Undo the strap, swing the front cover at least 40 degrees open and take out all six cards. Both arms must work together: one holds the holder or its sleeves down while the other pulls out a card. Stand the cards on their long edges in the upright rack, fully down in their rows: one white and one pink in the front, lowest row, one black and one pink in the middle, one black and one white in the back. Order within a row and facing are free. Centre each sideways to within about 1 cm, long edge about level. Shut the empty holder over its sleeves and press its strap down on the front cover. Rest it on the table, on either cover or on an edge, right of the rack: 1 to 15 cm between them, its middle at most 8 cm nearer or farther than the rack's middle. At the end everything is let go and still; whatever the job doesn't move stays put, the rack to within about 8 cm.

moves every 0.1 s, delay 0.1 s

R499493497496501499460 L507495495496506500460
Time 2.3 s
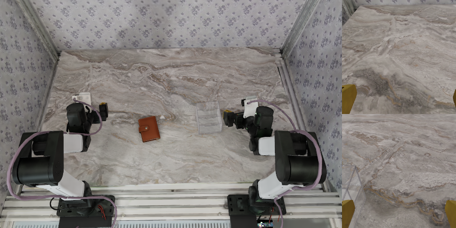C560 R565725386476547585597507523093 L413722389491545589600504508093

R498487494493502497460 L513491490493512500460
R498478493491504496460 L520484487491518500477
R498471495491504495460 L523478488490522500500
R499476492488505495460 L526480488489524500500
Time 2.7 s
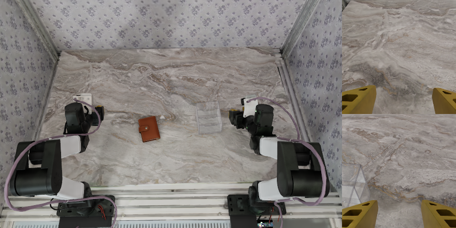C560 R564721384478551583597507522034 L416721386498551586600504500053

R501484487485506495475 L528484485487525500500
R499488485484506495493 L530490482486525499500
R499487486484507495500 L530492481485525499500
R497486488485507495500 L539494479485533503500
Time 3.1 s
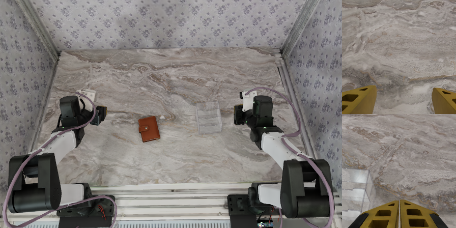C560 R563714382483561577598504519000 L423717383515561578598503478053

R496485489486508495500 L548495476486541507500
R494486490484507495500 L558500474486548511500
R492487490481506496500 L566509471485553513500
R490490492479505496500 L567517469483555514500
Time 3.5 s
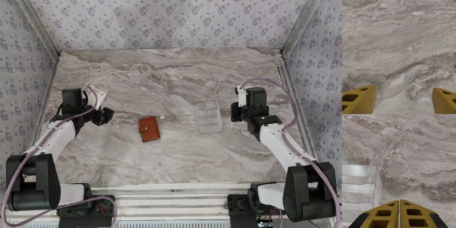C560 R559709381488572569599501516000 L435715379534572561584507445053

R488498491476505496500 L563518467483555514500
R485503489474505496500 L560516467484554514500
R484504488474505496500 L557515467484554514500
R483502489474505495500 L546518470487539509500
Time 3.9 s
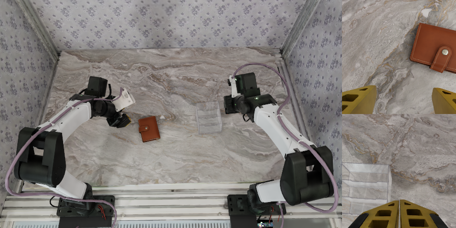C560 R553706382491584553599502514000 L455720375544585527542507410053

R483502488474504495500 L534521474490525505500
R482501488474504495500 L517517478492512502500
R483502486474504495500 L510511486494506501500
R483501485474504495500 L505507490495503500500
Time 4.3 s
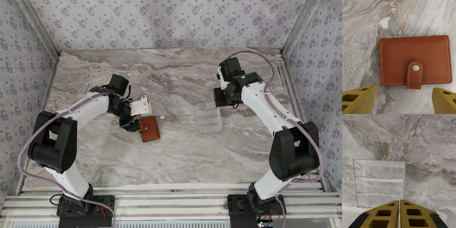C560 R545706384494594534599502513000 L465726371544589510517503402053

R482501484473504495500 L504505491496503500500
R481501483472503495500 L503504491496502500500
R480501481472503495500 L503504490496502500500
R488501477477502496500 L503504490496502500500
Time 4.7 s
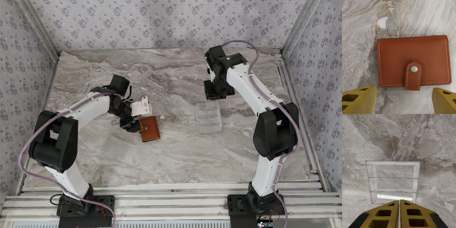C560 R538706387498599516599500511000 L466726370544589510517502401053

R496501474482502497500 L502504490495502500500
R503499474487502498500 L502504491496502500500
R502497480491502499500 L501503493496502500500
R500498485493502499500 L501502493497501500500
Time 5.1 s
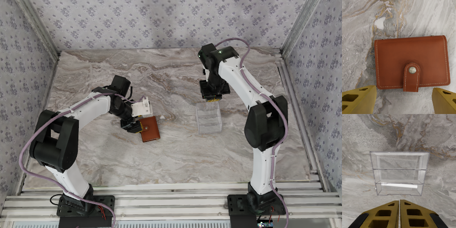C560 R536706384501600504599499511000 L466727370544590508516502401053

R500497487494502500500 L501500495
R500498489495501500500 L501499497
R499500492496500500500 L501499498
R499500494
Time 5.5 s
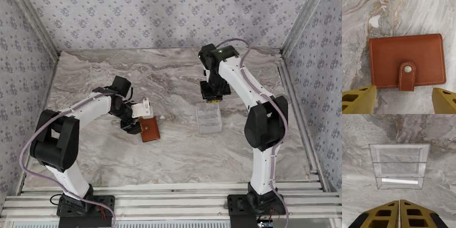C560 R536706382501600500600499509000 L466727368543590506515500401053

R499500497
hold
hold
hold
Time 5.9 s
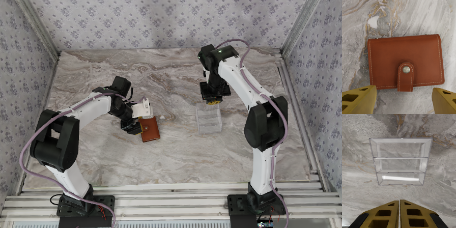C560 R536705380501600498600499509000 L466727368544590506515499401053

hold
R500501501
R500501501
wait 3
L503504500
L505510500
L508515501500501500500
L509518502
L507514506
L506512507503499499500
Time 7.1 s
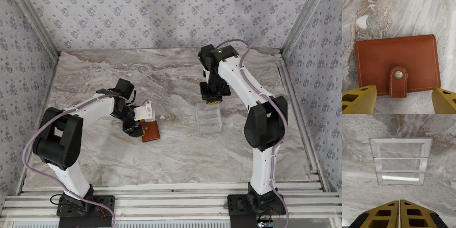C560 R536706380501600498600499509000 L468731366543590502512496401053

L506510508503498499500
L506510508503498499500
L506511508502498499500
L505511508502498499500
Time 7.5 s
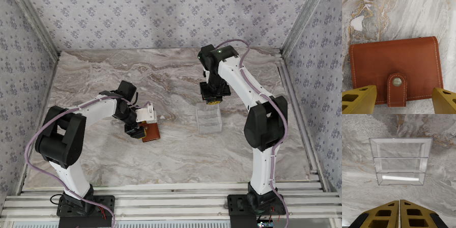C560 R536706380501600498600499509000 L469733366543590502512497401053

L504511508502498499500
L504512507503498499500
L504509507503498499500
L504506507503498499500
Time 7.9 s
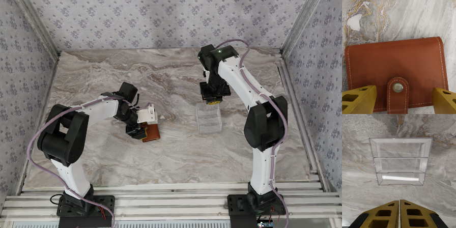C560 R536706380501600498600499509000 L470736366543590502512497401053

L503504507502498499500
L503504507502498499500
L503504507502498499500
L503504507
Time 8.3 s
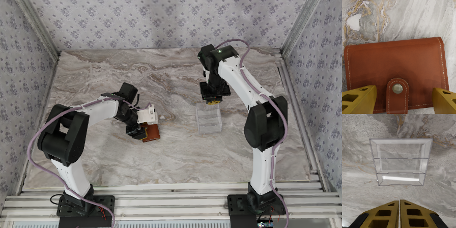C560 R536706381501600498600500509000 L470736366543590502512497401052

L502504505
L501503503
L500504502
L499503501
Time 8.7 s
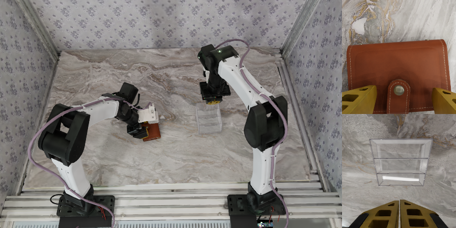C560 R536706381501600498600500509000 L471736368545589504513498401052

L498503500
L498503500
L498503499
L498503499
L498503499
L498503499
L498502499
L498503499
L499494500
L500485500
L496479503500501502500
L493474505500502502500
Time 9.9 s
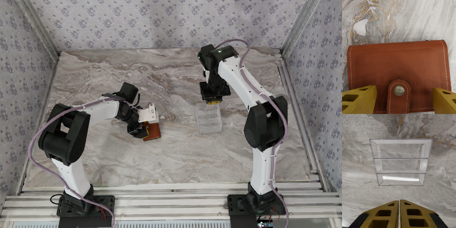C560 R536706381501600498600500509000 L472736368545589505514499401052

L493476505
L492481501
L492486496499502502500
L492487496499502502500
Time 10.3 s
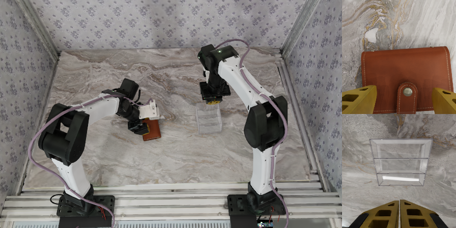C560 R536706381501600498600500509000 L472733370545589506513500401052

L492487497
L493487498
L494489498
L496491497
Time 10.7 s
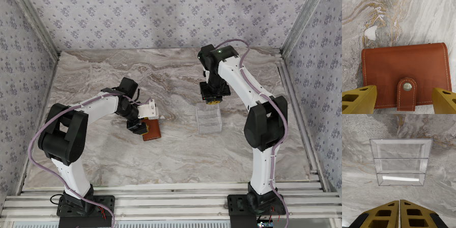C560 R536706381501600498600500509000 L471732370544589504511499401052

L498493497
L499495499
L499498501
hold
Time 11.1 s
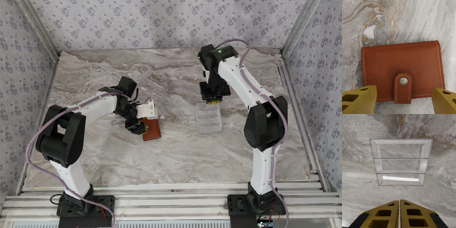C560 R536706381501600498600500509000 L471730369544590504511499401052

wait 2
L501506501
L502511502
L502511501
L503515501
L503518501
L504519500
L504522499
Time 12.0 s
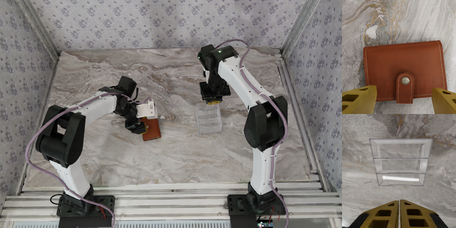C560 R536706381501600498600499509000 L470730370544590505511500401052

L503525497
L503527497497499501500
L503529497497499501500
L503526497497499501500
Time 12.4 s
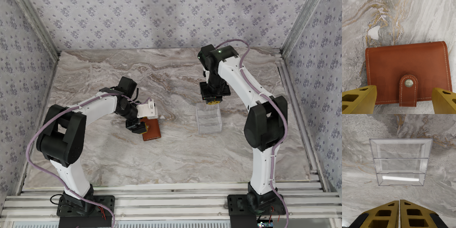C560 R536706381501600498600499509000 L471731371544589506511501401052

L503523496497499501500
L503520495497499500500
L503520495497499500500
L503520494496499501500
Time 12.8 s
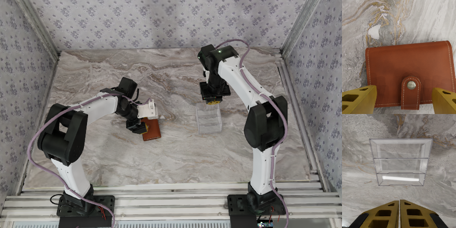C560 R536706381501600498600499509000 L471732371544589507511502401052

L503520494496499501500
L502516495497499501500
L502510496
L502503499
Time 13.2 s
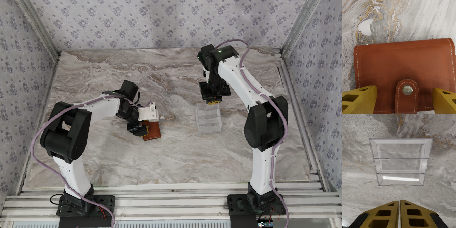C560 R536706381501600498600499509000 L471736370543590504512499401052

L501503499
L501503499
L501503499
L501503499
L501503499
L501503499
L501503499
L501503499
L501503499
R500500500500500500507 L501503499500501500495
L501503499500501500495
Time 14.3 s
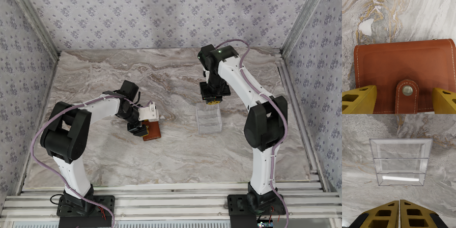C560 R536706381501600498600499509000 L471736370544590505513499401051

L501503498499501500494
L501503497499501500494
L501503496498501500494
L500503495498501500494
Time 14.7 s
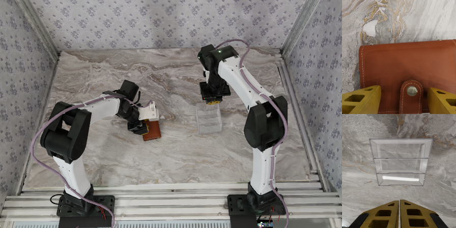C560 R536706381501600498600499509000 L471736371544590506513501401043

L500503494497501500494
L500503494497501500494
L500503494497501500494
L499502495498501500494
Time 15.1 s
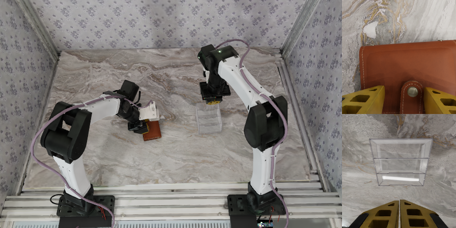C560 R536706381501600498600499509000 L472736371544590506512501401035

L499502496498500500494
L499502497498500500494
L498502498499500501494
L498502499499500501494
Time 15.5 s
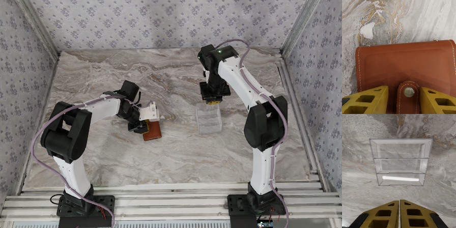C560 R536706381501600498600499509000 L472736371545589505512500401028

L498502499500500501494
L498502500500500501494
L498502501500500501494
L497502501500500501494
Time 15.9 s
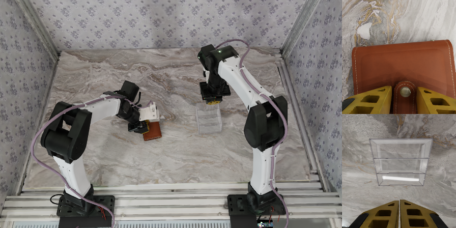C560 R536706381501600498600499509000 L472736370545589504512498401022

L497502502501500501494
L497502502501499502495
L498502503501499501495
R494501494503486503500 L497502502501499502507
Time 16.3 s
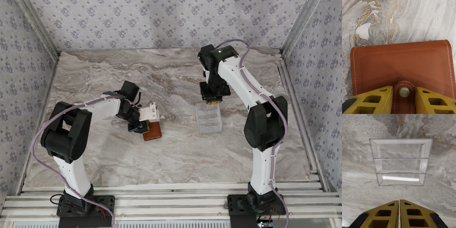C560 R536706381501600498600499509000 L472736370545589504512498401020

R487501487507471506500 L497502502
R479498481511457509500 L497502502
R471484482517448514500 L497502502
R467477487521444518500 L497502502
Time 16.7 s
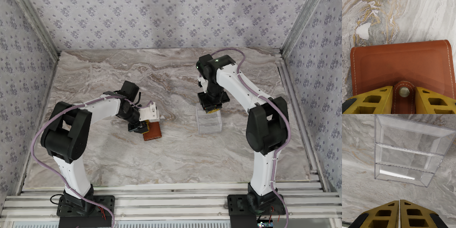C560 R534712374500600496594502534000 L472736370545589504512498401020

R467480488521442518500 L497502502
R467485487520441518500 L497497502
R465488486519440518500 L497493502
R465488486524443514500 L499491501501506501500
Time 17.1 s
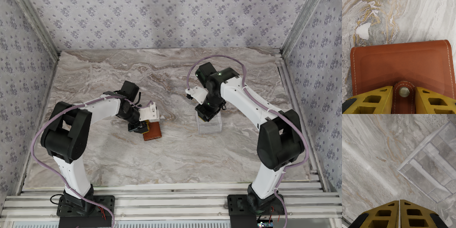C560 R528711367485599503563507577000 L472736370545589504512498401020

R465487486530446512500 L502490500501512501500
R466486487537450510500 L505489498501520501500
R467484491542454509500 L507488495501526501500
R468484496546457508500 L510488491501533500500
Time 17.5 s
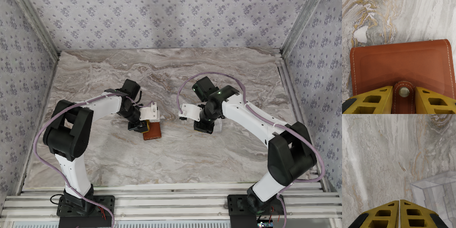C560 R521714358473596511515493599000 L473736370544590500502499400020

R469484501548460507500 L512487488500537499500
R469483504550461507500 L512487485499538499500
R468482505551462508500 L512488483498538498500
R468480506551462509500 L510488482498535498500
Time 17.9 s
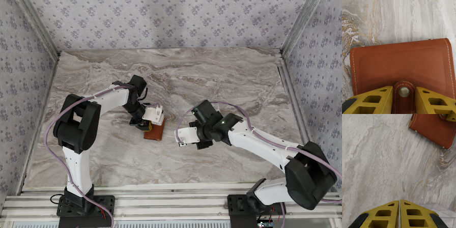C560 R515718350460587528475460588000 L476736370541591487470500405020

R466477507552463509500 L508488482497532499500
R466478512545470510500 L506489483497527499500
R465480514537478510500 L505490484497524499500
R466485521527487510500 L501492487497516499500
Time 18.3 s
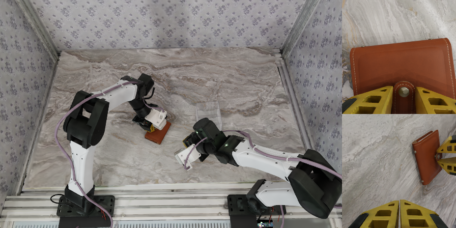C560 R510723346445574539449434555000 L480736368536590476444501417020

R467495523519493509500 L500494489497510500500
R470502524514497508500 L498496490497506500500
R472504523512499509500 L498498491496504500500
R472503523511500509500 L498498491496504501500
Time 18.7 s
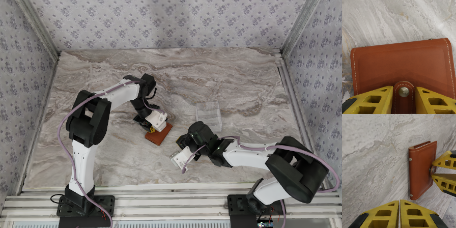C560 R504729349441570541446428544000 L480736367535590474437502422020

R472503523511500509500 L498497491496503501500
R477493519511500509500 L498497491496503501500
R480481517511500509500 L498497491496503501500
R482471516511501510500 L498497492496503501500
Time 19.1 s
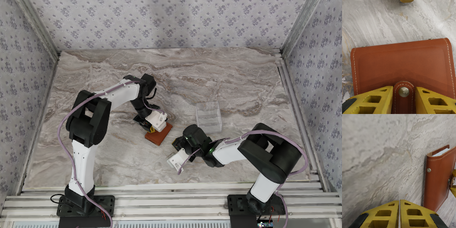C560 R500739352441570541445428543000 L480736367535590473436502423020

R485472514510501509500 L498497492496502501500
R487475512508501507500 L498497492496502501500
R488477512508501507500 L498497492497501501500
R489479510507500506500 L498498492497501501500
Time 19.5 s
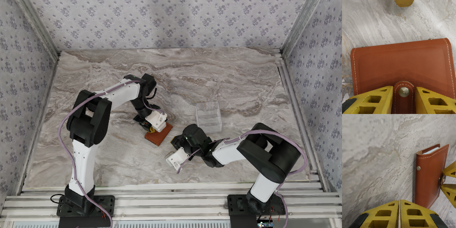C560 R498737353439566543447425540000 L480736367534590472435501424020

R490481509506500505500 L498498493497500501500
R493485506504500504500 L498498495
R496490504502500503500 L498498498
R499495501 L499498500
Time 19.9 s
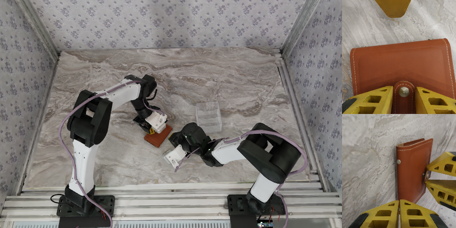C560 R496733356436561546451421537000 L480736365533589469434499425020

L499499502
L500499503
L500499503
L500499503
L500499503
L500499503
L500499503
L500499503
R497502503 L500499503
R492503505 L500499503
R487504508500501499500 L500499503
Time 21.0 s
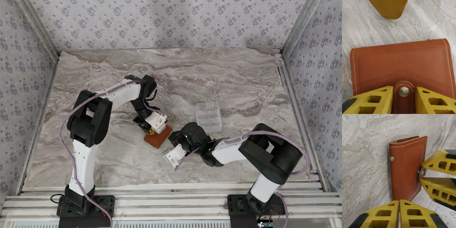C560 R495732356435560547452420535000 L480736364533589468434498425020

R486509508 L500499502
R486516508498501497500 L501499502
R486519508497501497500 L501499502
R490523506497502497500 L501499502
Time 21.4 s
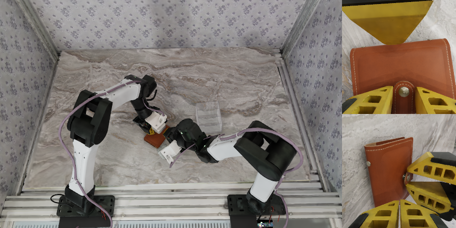C560 R490730360434558548453418534000 L480736364533589468434498425020

R495526503497502498500 L501499502
R499524499497501498500 L501499502
R500518499498501498500 L500498502499500497500
R500512498 L500498502498499495500
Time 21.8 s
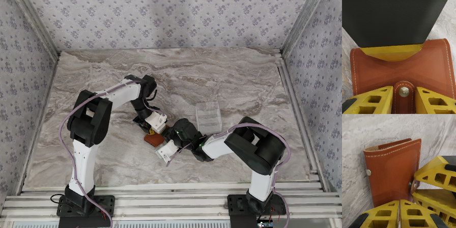C560 R488734361435559548452419535000 L480736364533589468434498425020

R500511498 L501495502496500492500
R501512498 L501493502494500490500
R501512498498501499500 L501491501492501488500
R501510498498501499500 L503488500491502487500
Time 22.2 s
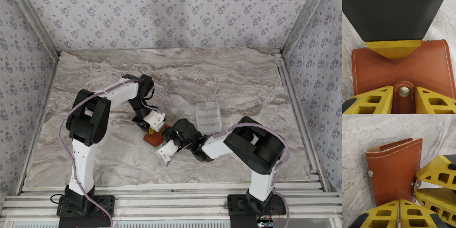C560 R488735361435559548452419534000 L479736365537587466436498424020

R501508498 L505488500494503488500
R502507497497501498500 L506486499493502487500
R502506496497501498500 L506484498493502486500
R503506497498500498500 L507483498491502485500
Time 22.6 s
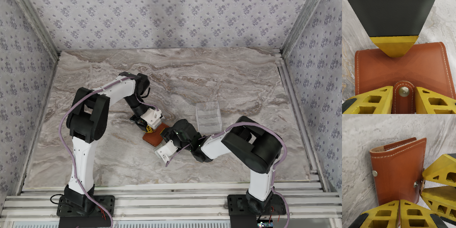C560 R487735362435558549453419535000 L478735366543582462435498424020

R503505497498500498500 L507482497490501484500
R503505497498499498500 L507484497492501487500
R503505496498499498500 L508487496494500490500
R503505496498499498500 L508488496496500492500
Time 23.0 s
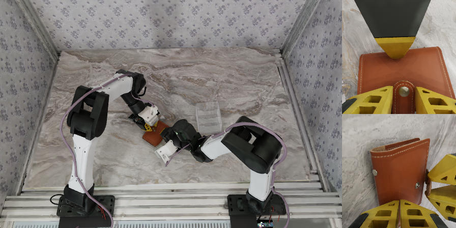C560 R487735362435558549454419535000 L478733366549576457434500425020

R503505497498500498500 L508490496496500493500
R503505497498500497500 L507490496496500494500
R503505497498500497500 L508490496496500494500
R503505497 L507491497496500495500
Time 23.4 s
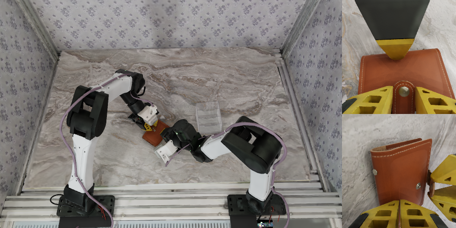C560 R487735362435558549453419535000 L478732366551575457434501425020

R502504497 L505494498497499496500
R502503498 L505497498497499497500
R502503498 L505498498498499498500
R501503498 L504499498
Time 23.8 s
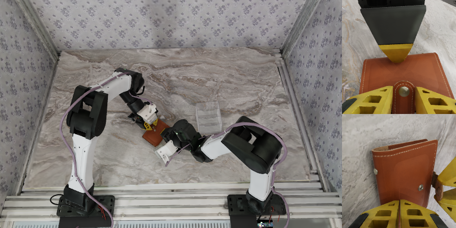C560 R487735362436559549453419536000 L479730366553572455434502425020

R501503498 L504500499
R501503498 L504500499
R501503498 L504500499
R501503498 L504500499
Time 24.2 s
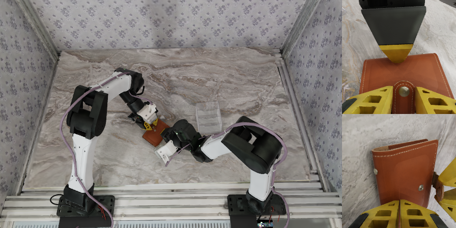C560 R487735362436559549453419536000 L479730366553572455434501425020

R501503498 L504500499
R501503498 L504500499
R501503498 L503500499
R501503498 L503500499
R501503498 L504500499
R501503498499500499490 L503500499500500499531
R501503498 L503500499500500499531
R502503498 L499503501502501501518
L491507504503501505500
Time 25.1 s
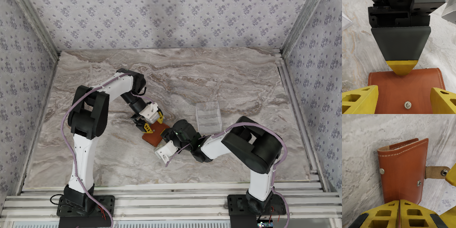C560 R488736361436560549452420536000 L483728364557567453436502424049

R501502499 L488508505504501506500
R501502499 L488508505504502505500
L489508504504502505500
L490507504504502505500
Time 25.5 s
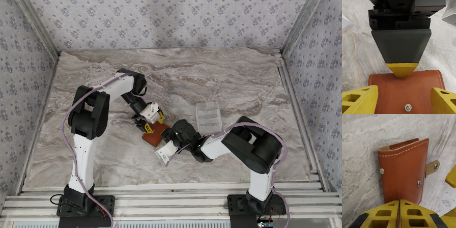C560 R488736361436560549452420536000 L483728364557567453435502424050

L484500504501499505500
R501502499 L479492504498496505500
R509493493 L481490503488484511500
R517485487 L486489500479473517500
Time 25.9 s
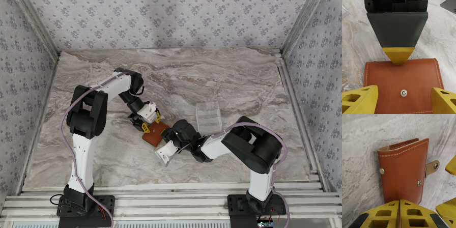C560 R488736361436560549452420536000 L478729366555570455438498422050

R524477483495505502500 L493489498473465521500
R523464487493510507500 L496490497470461523500
R519455495486522515500 L495490498468458524500
R521458497478531518500 L494491499467456525500
